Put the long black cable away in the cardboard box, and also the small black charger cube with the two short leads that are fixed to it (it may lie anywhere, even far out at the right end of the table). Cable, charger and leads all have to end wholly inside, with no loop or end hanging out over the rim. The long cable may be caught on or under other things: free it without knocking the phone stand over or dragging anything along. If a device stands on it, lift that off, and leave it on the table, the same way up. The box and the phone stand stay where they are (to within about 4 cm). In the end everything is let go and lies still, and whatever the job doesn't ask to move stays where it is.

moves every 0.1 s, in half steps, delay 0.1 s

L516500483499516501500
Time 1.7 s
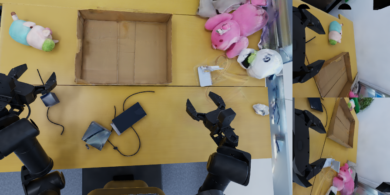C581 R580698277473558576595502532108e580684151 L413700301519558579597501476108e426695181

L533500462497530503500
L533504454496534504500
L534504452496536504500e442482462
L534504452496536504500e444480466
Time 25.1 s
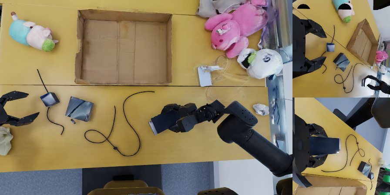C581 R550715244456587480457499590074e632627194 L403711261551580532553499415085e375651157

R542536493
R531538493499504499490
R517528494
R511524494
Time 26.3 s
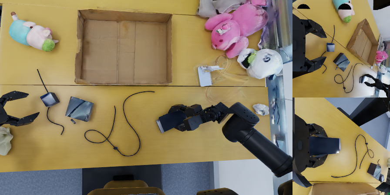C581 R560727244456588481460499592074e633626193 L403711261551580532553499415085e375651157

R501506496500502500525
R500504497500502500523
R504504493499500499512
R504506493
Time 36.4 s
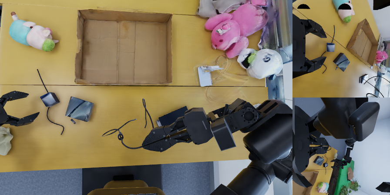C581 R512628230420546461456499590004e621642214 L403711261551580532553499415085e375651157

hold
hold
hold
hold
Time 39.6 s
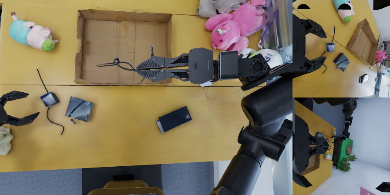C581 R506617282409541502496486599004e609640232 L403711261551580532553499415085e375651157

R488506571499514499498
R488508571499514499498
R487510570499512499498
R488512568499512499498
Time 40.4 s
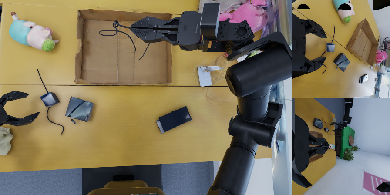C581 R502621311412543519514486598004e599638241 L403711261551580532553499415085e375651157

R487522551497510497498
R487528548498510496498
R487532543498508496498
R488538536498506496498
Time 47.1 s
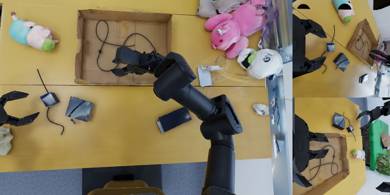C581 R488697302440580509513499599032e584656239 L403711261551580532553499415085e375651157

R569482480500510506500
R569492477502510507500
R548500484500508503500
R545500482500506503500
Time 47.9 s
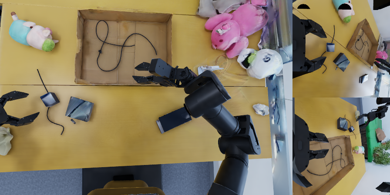C581 R510693295437576517525499597032e603660224 L403711261551580532553499415085e375651157

R570502475502510504500
R570502475502510504500
R570504475500510503500e536504430
R570504475500510503500e532502428
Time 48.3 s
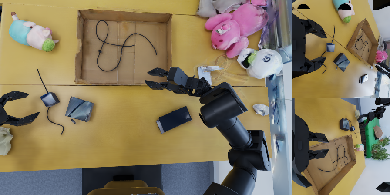C581 R523692291436573522531498595032e613660211 L403711261551580532553499415085e375651157

R567502475500510506500
R569504474500510506500
R571504474500510503500
R570504472500510503500
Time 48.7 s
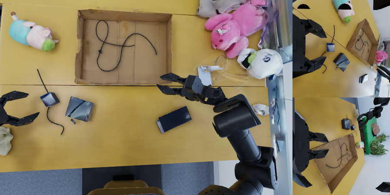C581 R538692286435570528538498593032e619659195 L403711261551580532553499415085e375651157

R569504474500510503500
R568506471499512504500
R570504472500512506500
R564504475502510504500
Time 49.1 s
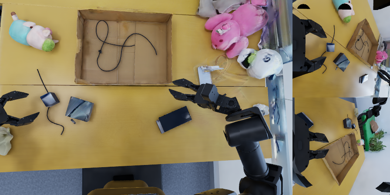C581 R552692281435568533544499590032e622658181 L403711261551580532553499415085e375651157

R556504481500508503500
R545504484499508501500
R527502492
R521502492
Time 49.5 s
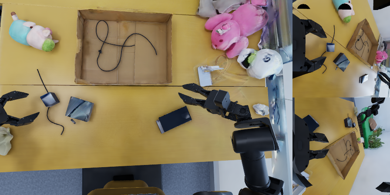C581 R561692278435567536549499587032e621659171 L403711261551580532553499415085e375651157

R521500492500502503500
R524502492
R520502494501504501500
R518502495
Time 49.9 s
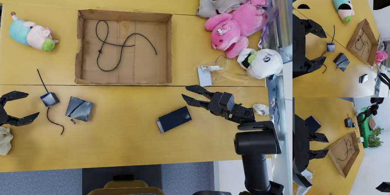C581 R565692276435566537550500587032e620659168 L403711261551580532553499415085e375651157

R515502495499504501500
R515502495
R515502495
R511502497
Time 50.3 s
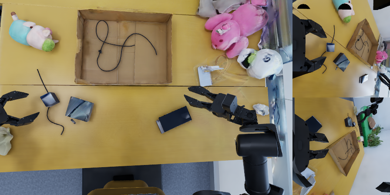C581 R567692276435566538551500586032e620660165 L403711261551580532553499415085e375651157

R507500498
hold
hold
hold
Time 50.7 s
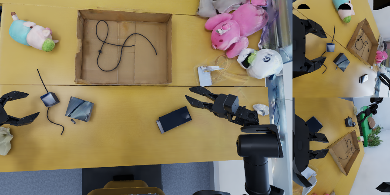C581 R569692275435566538551500586032e620659165 L403711261551580532553499415085e375651158

hold
L511518505500502500491
L523538513500504500491
L517528508500502500492
L514524508500502500500
L516526512
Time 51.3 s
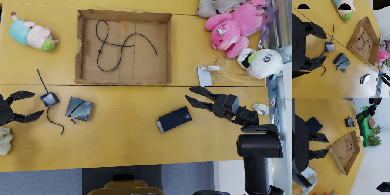C581 R569692275435566538551500586032e620659165 L406716263552580531552500414077e374651160

L517530508499504499500
L510518504
L506514505
L507512507
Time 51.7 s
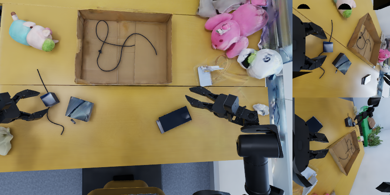C581 R569692275435566538551500586032e620659165 L409720265552580530550499414076e374651163

L509514505
L509512505
L507512504
L507510504500502500500
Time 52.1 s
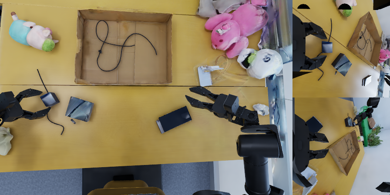C581 R569692275435566538551500586032e620659165 L410722266552580530550499414076e374651164

L507512504
L504508504
L501504501500500500460
L500500503500500500460
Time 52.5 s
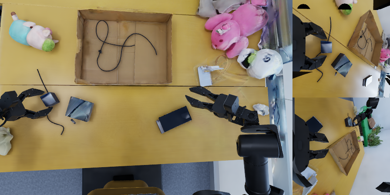C581 R569692275435566538551500586032e620659165 L411724266553580529549499413073e373651166

L500500503500500500460
L500500500500500500460
L500500500500500500460
L500500500500500500460
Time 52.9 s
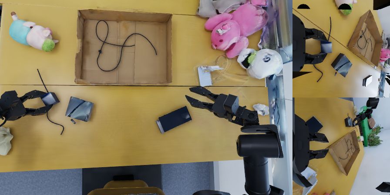C581 R569692275435566538551500586032e620659165 L411724267553580529549499413053e373651166

hold
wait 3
L496458499
L493414496
L492388500
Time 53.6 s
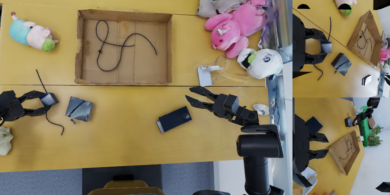C581 R569692275435566538551500586032e620659165 L411720266553580529550498413053e373650165

L493390499
L494434500
L499476501
hold
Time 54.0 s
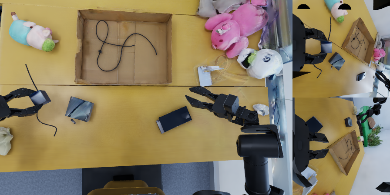C581 R569692275435566538551500586032e620659165 L409703266553580530549500413053e373648163

hold
hold
hold
L519488521503494497490
L538480541505488494490
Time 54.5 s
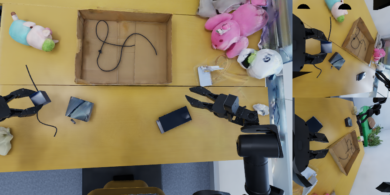C581 R569692275435566538551500586032e620659165 L410703266553579530551499414053e373648163

L551472551508488494490
L550472549508488494490
L550472549507488493490
L548472551507488493490
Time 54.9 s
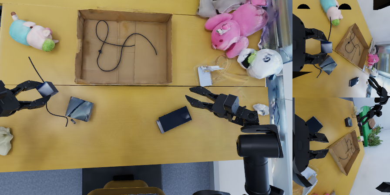C581 R569692275435566538551500586032e620659165 L419698276553575539559501419053e372649168

L548472551508486494490
L548472551508486494490
L551472551507488493490
L550472552507488493490e513530548
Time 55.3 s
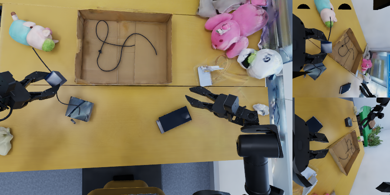C581 R569692275435566538551500586032e620659165 L428693286552570548568501426053e373651175

L550472552507488496490e520540549
L557470551508488494490
L557470551508488494490
L557476548505490494490
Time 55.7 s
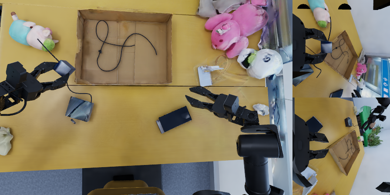C581 R569692275435566538551500586032e620659165 L438689296549566556575501434053e377658185

L558478544505490494490
L558480544505490494490
L561482541504490496490
L559484539503492497490
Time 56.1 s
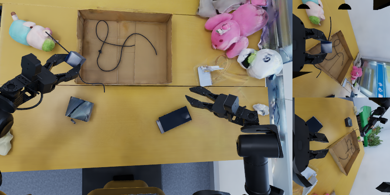C581 R569692275435566538551500586032e620659165 L449686305546563562580500440053e385667196

L561486538503492497490
L562490536501492499490
L566492532500494497490e547512552
L566494532501494499490e541504550
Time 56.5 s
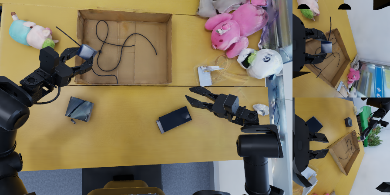C581 R569692275435566538551500586032e620659165 L461684312543562565584500445053e397673208

L560500532500494500490
L567502525497496500490
L567502525
L570504525497496500490e549496544
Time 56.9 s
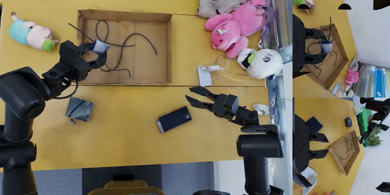C581 R569692275435566538551500586032e620659165 L473685318540563567586500449053e408675217

L569508523496496502490e548492542
L570508525497496503490
L569508523497496503490
L569512521496498502490e549488535
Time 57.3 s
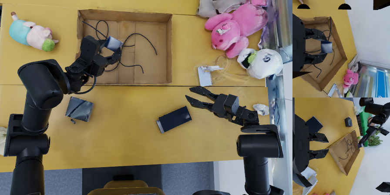C581 R569692275435566538551500586032e620659165 L487686323537565567588500452053e418675224

L560518518494496503490e535484530
L553524517494494503490
L547534511494494503490
L538540509493494504490
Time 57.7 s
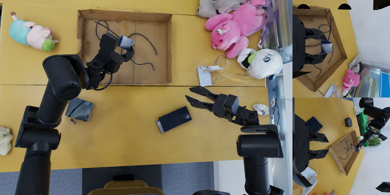C581 R569692275435566538551500586032e620659165 L499690326533568566589500455053e427674229

L528550505492494503490e510492510
L523554502492494503490e502492507
L507568498490492507490
L508570494490492505490
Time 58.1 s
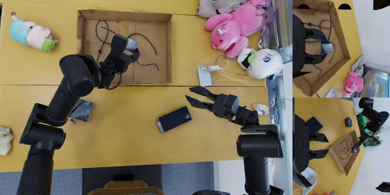C581 R569692275435566538551500586032e620659165 L504701327529572563591500459053e431673230

L507568493490492505490
L503560491492494503490e497500500
L504546493493496502490e490496505
L496528499496496504490
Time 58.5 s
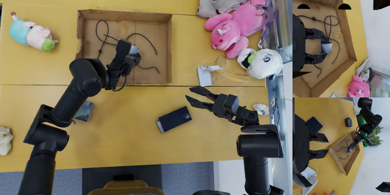C581 R569692275435566538551500586032e620659165 L505713325524577560593499463053e433675229

L500520500
L503520500499498501490
L501524499496496502490
L501520499e492492506
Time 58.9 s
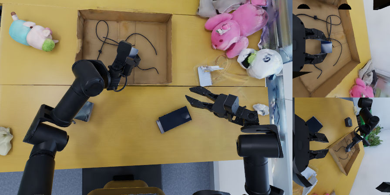C581 R569692275435566538551500586032e620659165 L505718325522578558594500465053e433675229

L501514499e486490509
L493514502499498504490
L499514501
L503512500
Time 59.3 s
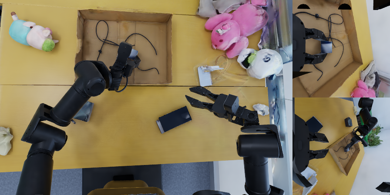C581 R569692275435566538551500586032e620659165 L505721324520579557594500467053e432674230

L500510500
L500506500500498500522e492492506
L500502500499498501522e493492507
L497500503500500503520
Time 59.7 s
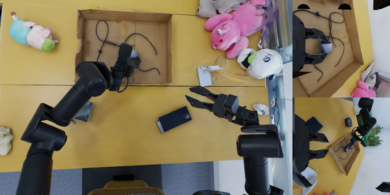C581 R569692275435566538551500586032e620659165 L506722324520580557595499467059e432674230

L499500501500500500510
hold
hold
hold
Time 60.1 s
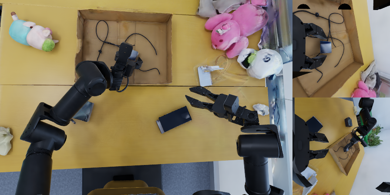C581 R569692275435566538551500586032e620659165 L505722324520580557595500467074e432673231

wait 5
L497462492504504498500
L495424485507506498500
L495400485510508495500
L497398483510508495500
L491400486511506497500
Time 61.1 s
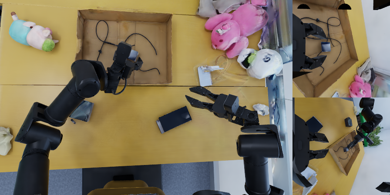C581 R569692275435566538551500586032e620659165 L505708321524577559593500464074e428672231

L495400485510508495500
L497440492506504497500
L497476503
Le493496502
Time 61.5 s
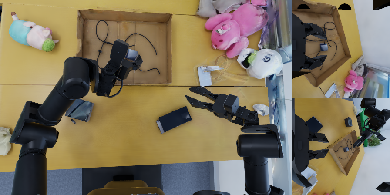C581 R569692275435566538551500586032e620659165 L503693319527573562592500460074e425670232

Le493496502
hold
hold
hold
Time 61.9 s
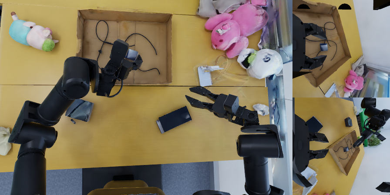C581 R569692275435566538551500586032e620659165 L503693319527573562592500460074e425670232

hold
hold
hold
hold
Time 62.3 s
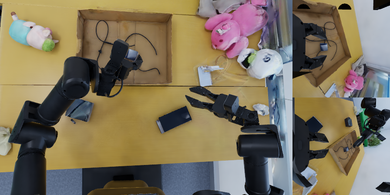C581 R569692275435566538551500586032e620659165 L504693319527573562592500460074e425670232

hold
hold
hold
hold
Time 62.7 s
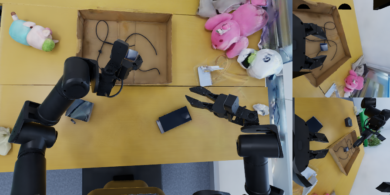C581 R569692275435566538551500586032e620659165 L504693319527573562592500460074e425670232

hold
hold
hold
hold
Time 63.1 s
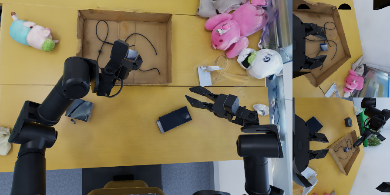C581 R569692275435566538551500586032e620659165 L504693319527573562592500460074e425670232

done
